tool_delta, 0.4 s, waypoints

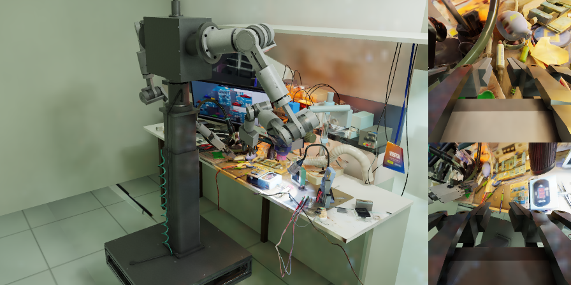R 174 708 1815, 5 77 64, 71 42 -56, 33. L 112 866 2155, 65 70 30, 26 16 -95, 27. Base. Camera 907, 0 34 94, 100 0 0

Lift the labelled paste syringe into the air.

R500500500500500500502 L500506503499500500502
